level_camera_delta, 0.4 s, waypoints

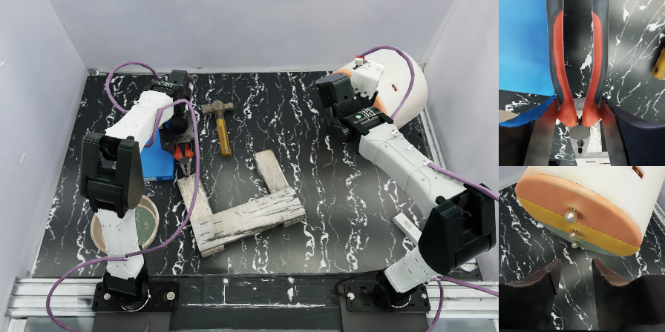R 255 711 578, 44 45 78, 88 -1 -48, 39. L -185 861 562, -8 97 24, 98 3 22, 49. Camera 944, 0 86 50, 100 0 0

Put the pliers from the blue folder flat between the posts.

R500500500500500500501 L621502458508483500457
